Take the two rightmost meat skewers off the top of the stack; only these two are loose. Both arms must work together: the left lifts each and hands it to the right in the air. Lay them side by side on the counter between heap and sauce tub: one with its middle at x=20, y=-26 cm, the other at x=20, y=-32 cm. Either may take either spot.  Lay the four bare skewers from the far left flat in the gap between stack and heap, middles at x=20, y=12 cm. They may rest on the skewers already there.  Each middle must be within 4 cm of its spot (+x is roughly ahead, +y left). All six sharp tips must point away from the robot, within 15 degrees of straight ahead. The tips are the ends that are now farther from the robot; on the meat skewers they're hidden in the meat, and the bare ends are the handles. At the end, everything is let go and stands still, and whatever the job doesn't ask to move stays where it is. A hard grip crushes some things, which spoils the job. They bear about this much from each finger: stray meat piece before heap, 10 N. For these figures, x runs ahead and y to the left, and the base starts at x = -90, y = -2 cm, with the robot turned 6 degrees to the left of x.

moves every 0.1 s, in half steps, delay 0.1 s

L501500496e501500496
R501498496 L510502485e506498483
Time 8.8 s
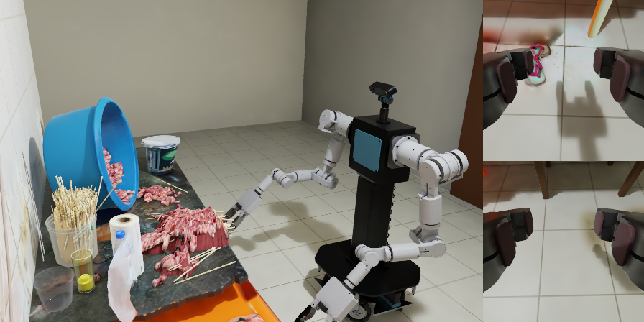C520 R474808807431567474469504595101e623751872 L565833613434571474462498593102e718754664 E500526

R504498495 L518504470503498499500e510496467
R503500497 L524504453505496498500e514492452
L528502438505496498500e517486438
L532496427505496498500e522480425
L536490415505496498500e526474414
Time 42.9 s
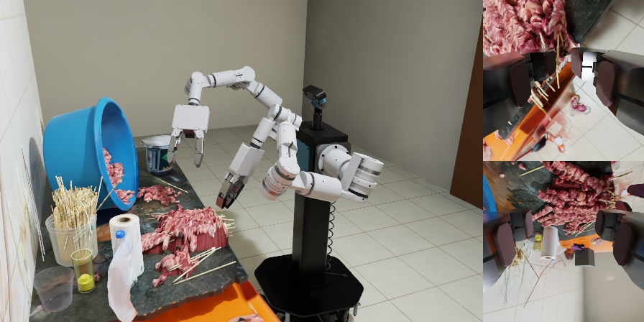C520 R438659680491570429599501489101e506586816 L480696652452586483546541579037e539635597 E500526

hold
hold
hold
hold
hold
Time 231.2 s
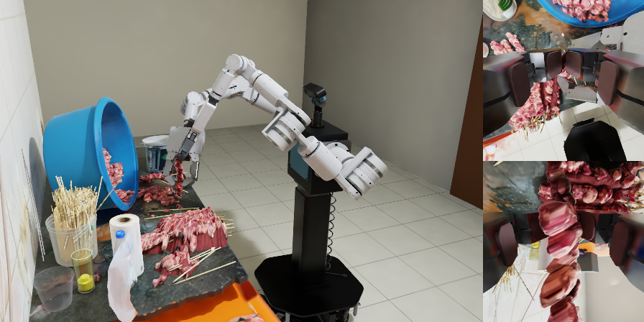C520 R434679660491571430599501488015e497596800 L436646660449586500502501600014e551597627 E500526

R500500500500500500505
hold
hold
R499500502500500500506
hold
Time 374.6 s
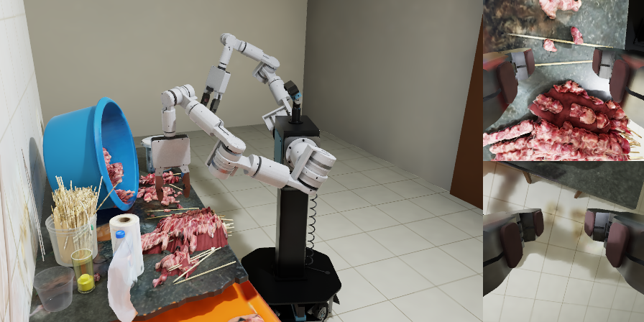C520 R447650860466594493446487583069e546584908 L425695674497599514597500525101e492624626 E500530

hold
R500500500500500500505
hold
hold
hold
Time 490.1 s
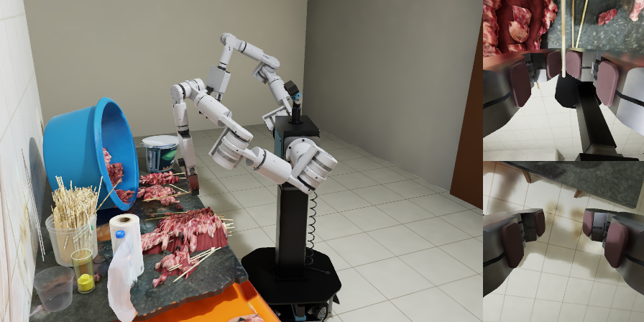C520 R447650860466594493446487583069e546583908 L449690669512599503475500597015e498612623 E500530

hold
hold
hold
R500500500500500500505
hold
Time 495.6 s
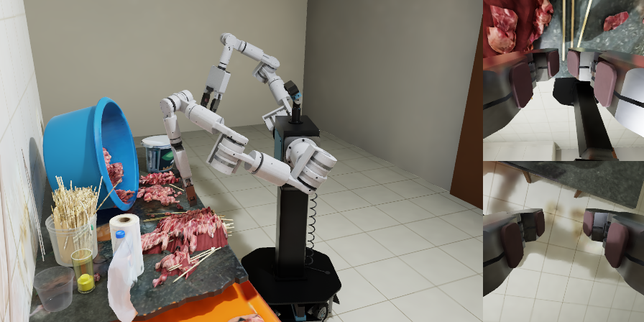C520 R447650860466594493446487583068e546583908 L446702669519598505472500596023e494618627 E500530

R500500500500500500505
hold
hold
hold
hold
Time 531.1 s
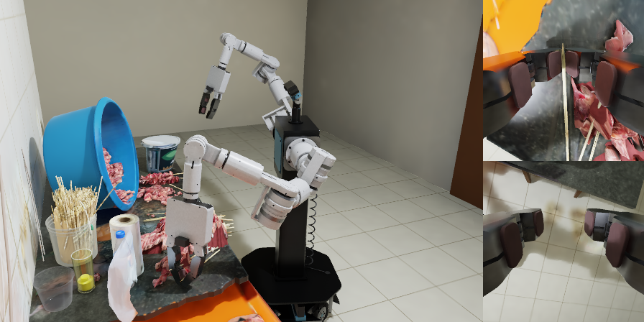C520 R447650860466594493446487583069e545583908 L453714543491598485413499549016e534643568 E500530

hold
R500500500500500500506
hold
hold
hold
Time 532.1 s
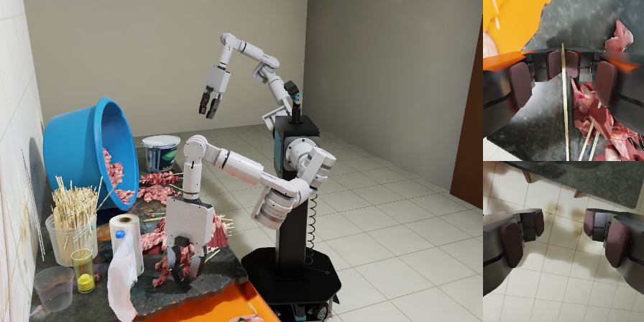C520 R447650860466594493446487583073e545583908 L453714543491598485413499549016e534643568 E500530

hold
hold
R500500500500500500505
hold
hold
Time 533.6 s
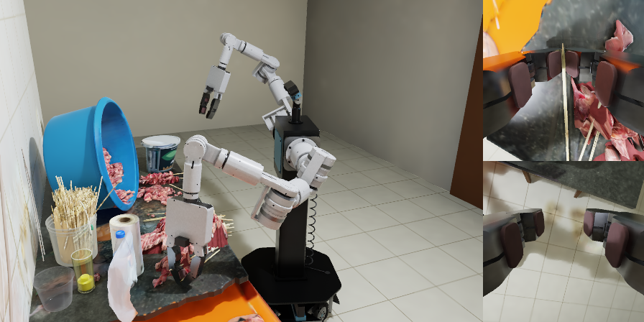C520 R447650860466594493446487583073e545583908 L453714543491598485413499549016e534643568 E500530

L500476500
L500470500
R500500500500500500505 L498470500
L498480500
L500494500
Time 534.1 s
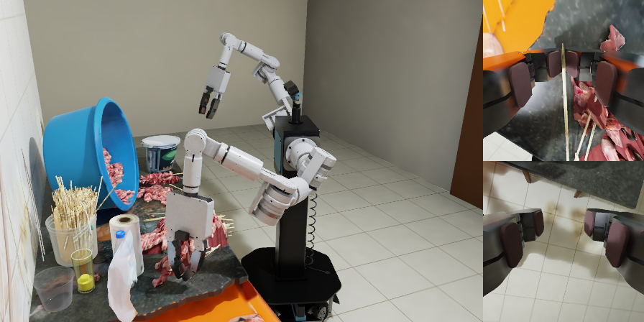C520 R447650860466594493446487583069e545583908 L453707543491598485413499549016e533640569 E500530

hold
R500500500500500500506
hold
hold
hold
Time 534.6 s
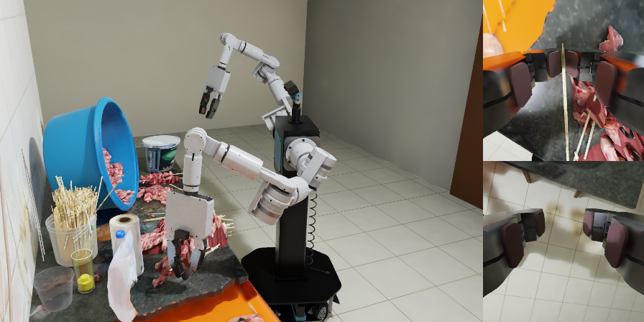C520 R447650860466594493446487583070e545583908 L453707543491598485413499549016e533640569 E500530

hold
hold
hold
hold
hold
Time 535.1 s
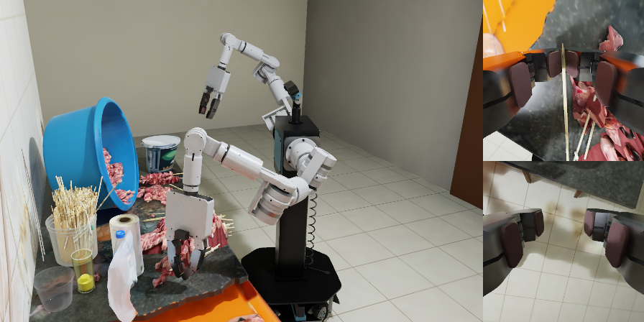C520 R447650860466594493446487583073e545583908 L453707543491598485413499549016e532638570 E500530

L498486502500502498500e489486509
L494452502e472454526
R500502500500500500505 L492406501500502498500e463418546
L496374500e462394564
L500368498500498502500e472398564
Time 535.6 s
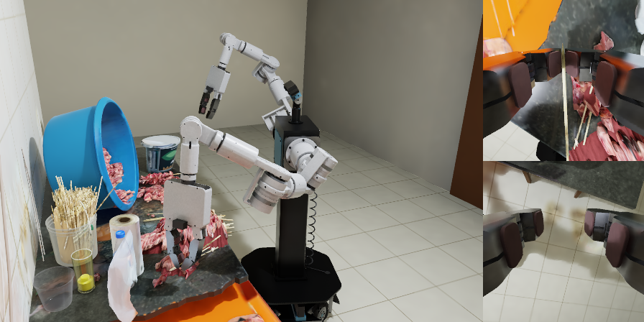C520 R447650860466594493446487583069e545583908 L453691542493599485414501551016e528628576 E500530

L502404498498496504500e485432545
R500500500500500500505 L502458500e499474516
L500490502
hold
hold
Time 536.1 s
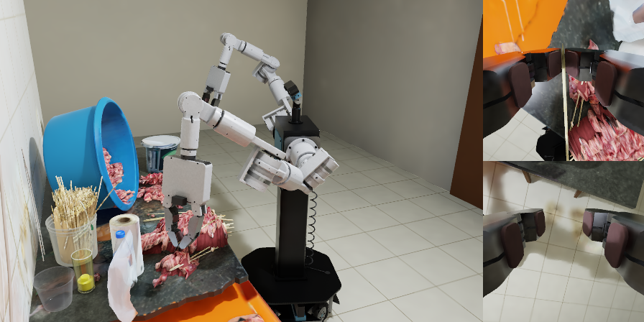C520 R447650860466594493446487583069e546583908 L452678543491598484413500550016e525617583 E500530

R500500500500500500505
hold
hold
hold
hold
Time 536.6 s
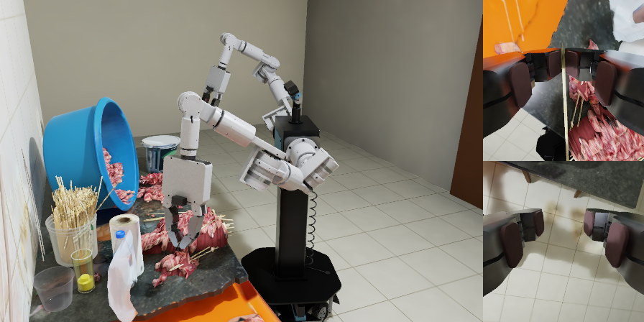C520 R447650860466594493446487583073e546583908 L452678543491598484413500550016e525617583 E500530

hold
hold
R500500500500500500505
hold
hold
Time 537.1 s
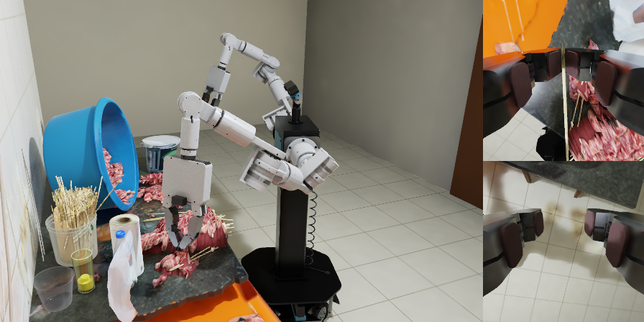C520 R447650860466594493446487583070e546583908 L452678543491598484413500550016e525617583 E500530

hold
R500500500500500500505
hold
hold
hold
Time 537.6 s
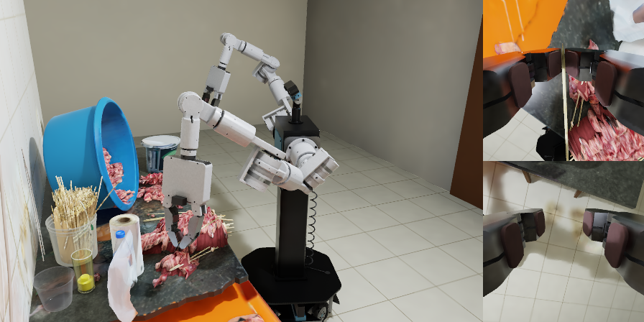C520 R447650860466594493446487583068e546583908 L452678543491598484413500550016e525617583 E500530

R500500500500500500505
hold
hold
hold
hold
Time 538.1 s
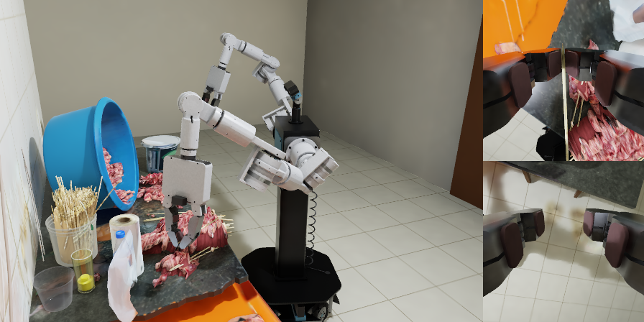C520 R447650860466594493446487583073e546583908 L452678543491598484413500550016e525617583 E500530

hold
hold
hold
hold
hold
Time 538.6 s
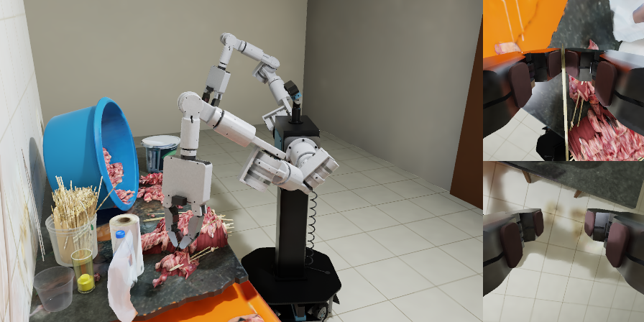C520 R447650860466594493446487583070e546583908 L452678543491598484413500550016e525617583 E500530

hold
R500500500500500500505
hold
hold
hold
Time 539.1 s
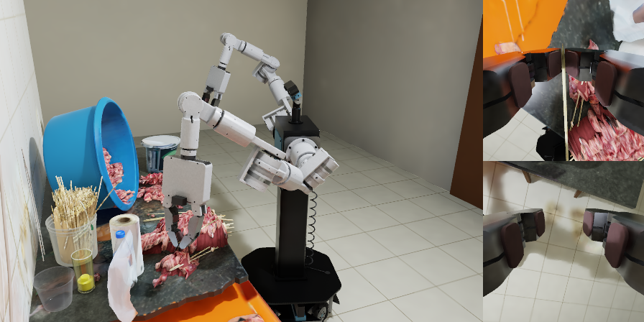C520 R447650860466594493446487583068e546583908 L452678543491598484413500550016e525617583 E500530

R500500500500500500505
hold
hold
hold
R500500500500500500505
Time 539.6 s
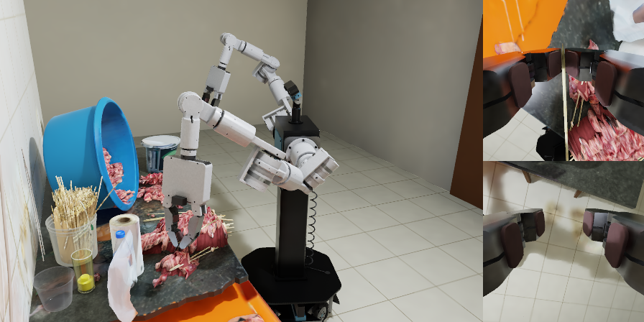C520 R447650860466594493446487583072e546583908 L452678543491598484413500550016e525617583 E500530

hold
hold
hold
hold
hold
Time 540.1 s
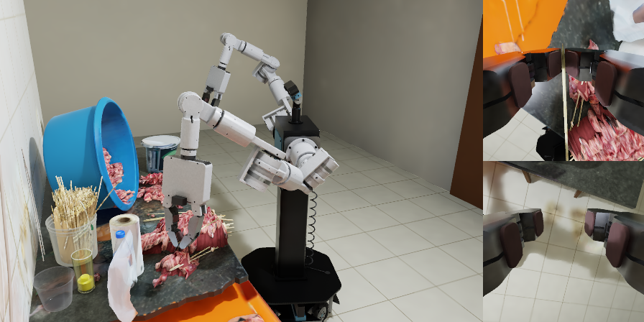C520 R447650860466594493446487583071e546583908 L452678543491598484413500550016e525617583 E500530

hold
R500500500500500500505
hold
hold
hold
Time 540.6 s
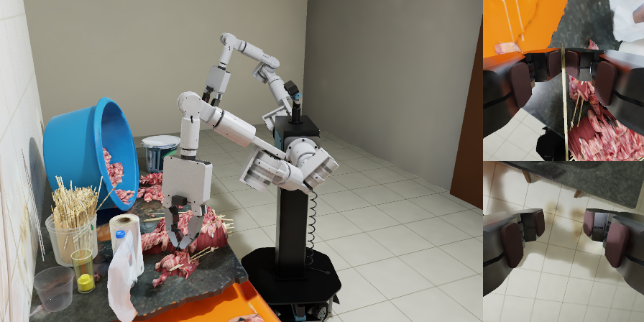C520 R447650860466594493446487583067e546583908 L452678543491598484413500550016e525617583 E500530

R500500500500500500506
hold
hold
hold
hold
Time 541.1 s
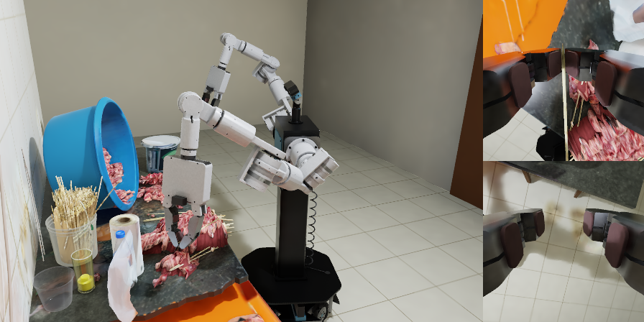C520 R447650860466594493446487583073e546583908 L452678543491598484413500550016e525617583 E500530

hold
hold
hold
hold
L489496509500502502500e496498506
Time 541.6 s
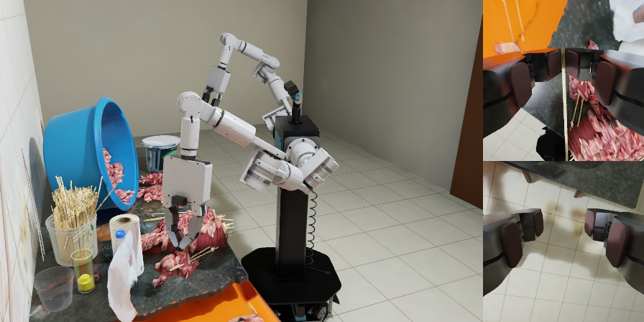C520 R447650860466594493446487583071e546583908 L452678543491598484413500550016e523616585 E500530

L458488535498512502500e477492523
L417478575496524502500e451484553
L384474620494532504500e431482578
L364482663492542503500e423488595
L358498701494550502500e416494617
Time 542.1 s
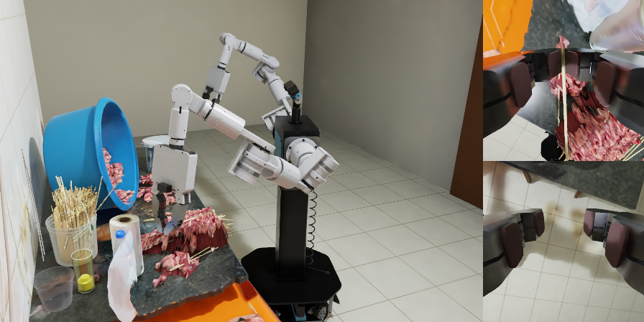C520 R447650859466594493446487583068e545583908 L431673566484597482427501568016e512614600 E500530

R500500500500500500505 L364516731496552500500e415502634
L383536753500552498500e422514641
L408554758502552496500e434524640
L438564744502548494500e449532629
R500500500500500500505 L464564714504540494500e465532614
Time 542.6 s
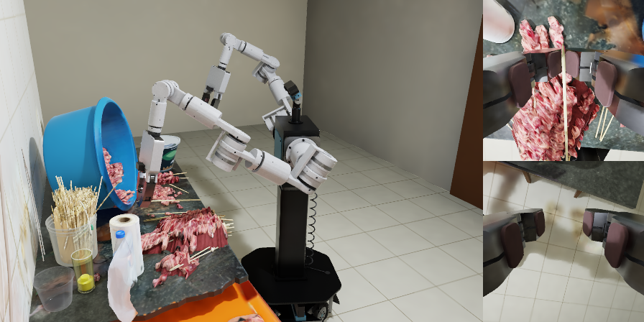C520 R447650860466594493446487583073e546583908 L402682630480598491466502594016e495616630 E500530

L483554665504530494500e479526585
L496534602502518496500e488516555
L498512536e497508516
L500504508
hold
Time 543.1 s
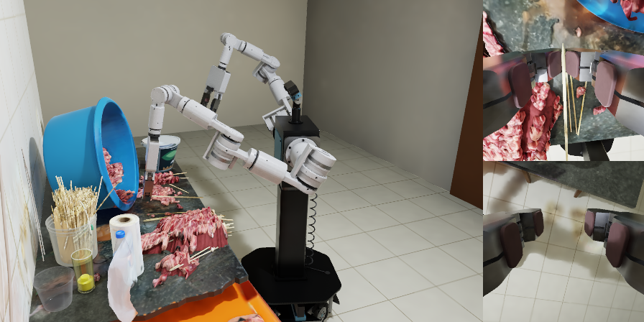C520 R447650860466594493446487583070e546583908 L400690654482598496481500598016e490621646 E500530

hold
R500500500500500500505
hold
hold
hold
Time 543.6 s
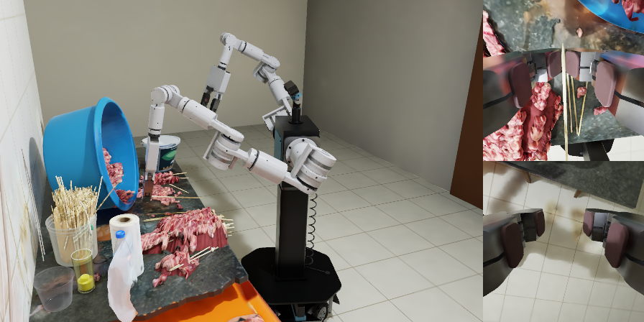C520 R447650860466594493446487583067e546583908 L400690654482598496481500598016e490621645 E500530

R500500500500500500506
hold
hold
hold
hold
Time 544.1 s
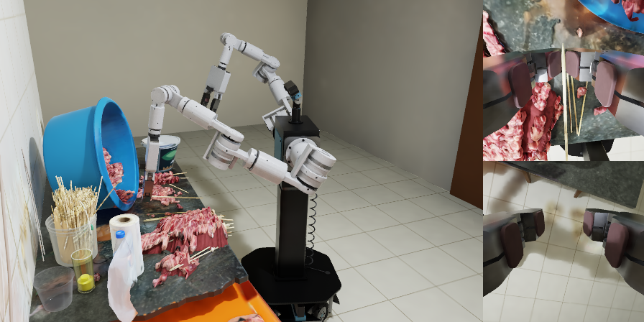C520 R447650860466594493446487583073e546583908 L400690654482598496481500598016e490621645 E500530

hold
hold
hold
hold
hold
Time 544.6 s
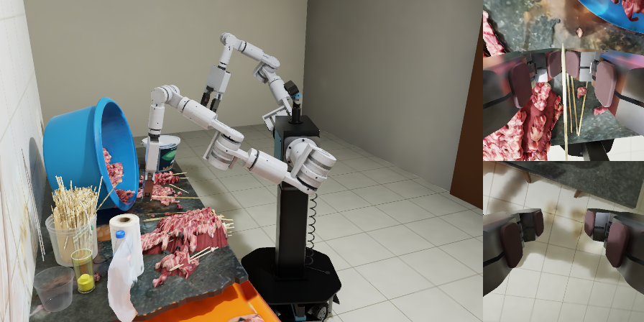C520 R447650860466594493446487583070e546583908 L400690654482598496481500598016e490621645 E500530

hold
R500500500500500500505
hold
hold
hold
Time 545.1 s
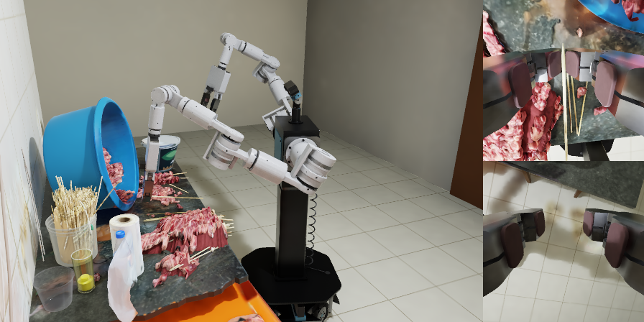C520 R447650860466594493446487583067e546583908 L400690654482598496481500598016e490621645 E500530

R500500500500500500506
hold
hold
hold
hold
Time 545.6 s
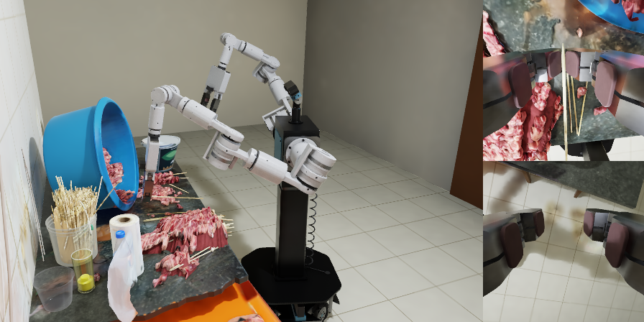C520 R447650860466594493446487583073e546583908 L400690654482598496481500598016e490621645 E500530

hold
hold
R500500500500500500505
hold
hold
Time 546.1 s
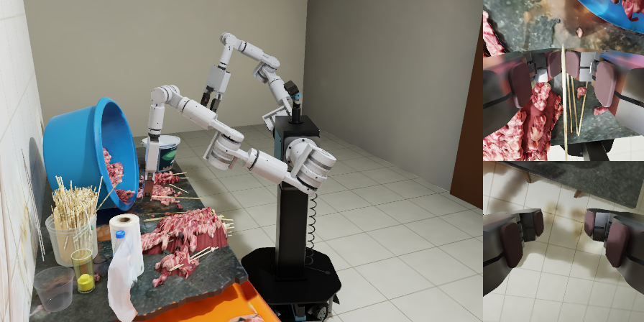C520 R447650860466594493446487583070e546583908 L400690654482598496481500598016e490621645 E500530

hold
R500500500500500500505
hold
hold
hold
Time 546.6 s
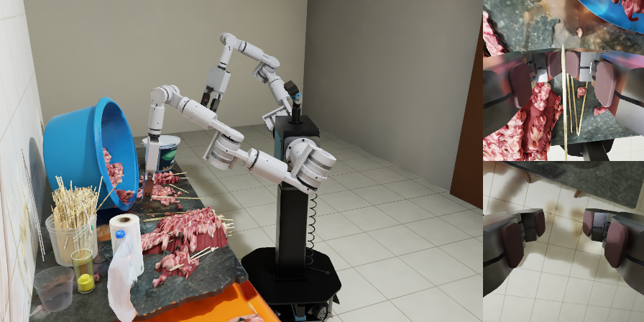C520 R447650860466594493446487583068e546583908 L400690654482598496481500598016e490621645 E500530

R500500500500500500505
hold
hold
hold
hold
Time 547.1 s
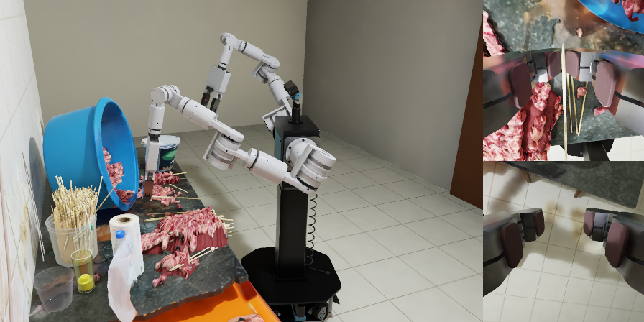C520 R447650860466594493446487583073e546583908 L400690654482598496481500598016e490621645 E500530

hold
hold
R500500500500500500506
hold
hold
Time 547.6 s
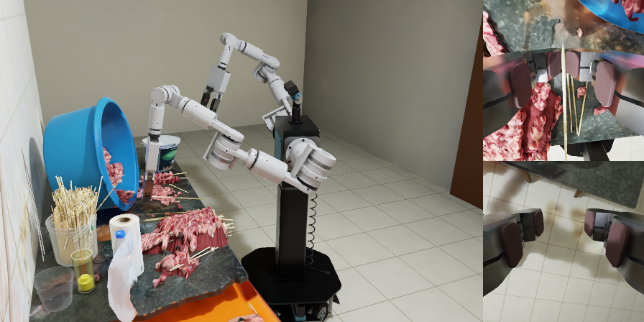C520 R447650860466594493446487583068e546583908 L400690654482598496481500598016e490621645 E500530

hold
hold
hold
hold
hold
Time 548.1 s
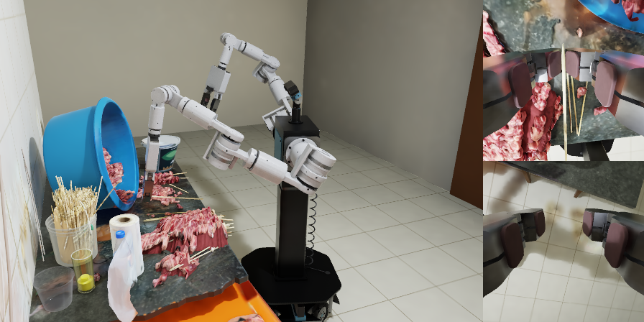C520 R447650860466594493446487583071e546583908 L400690654482598496481500598016e490621645 E500530

hold
hold
hold
R500500500500500500505
hold
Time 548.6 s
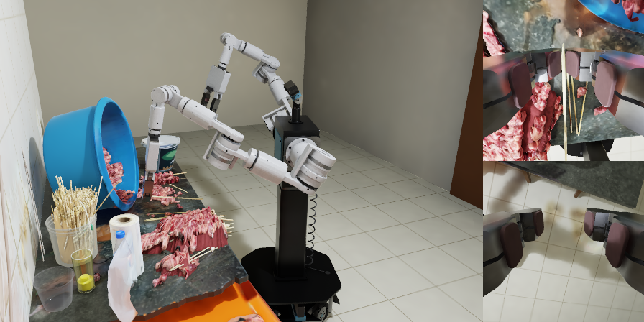C520 R447650860466594493446487583073e546583908 L400690654482598496481500598016e490621645 E500530

hold
hold
R500500500500500500506
hold
hold
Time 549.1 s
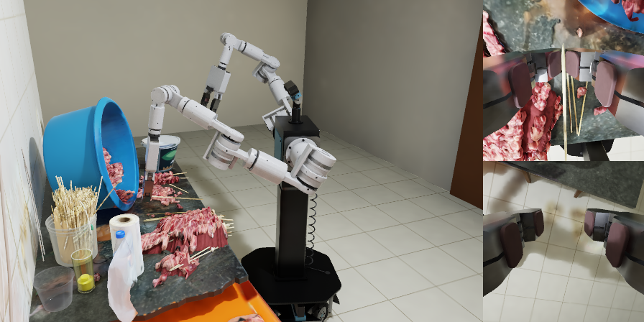C520 R447650860466594493446487583068e546583908 L400690654482598496481500598016e490621645 E500530

hold
hold
hold
hold
hold
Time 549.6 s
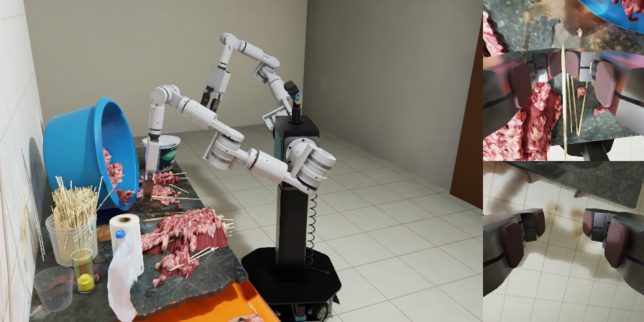C520 R447650860466594493446487583071e546583908 L400690654482598496481500598016e490621645 E500530

hold
hold
hold
R500500500500500500505
hold
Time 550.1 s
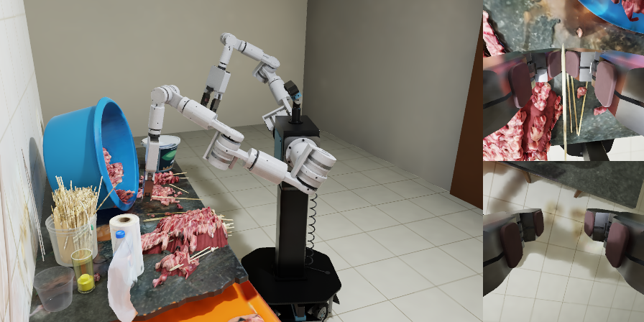C520 R447650860466594493446487583073e546583908 L400690654482598496481500598016e490621645 E500530

hold
hold
R500500500500500500505
hold
L498532500500500498500e493518484
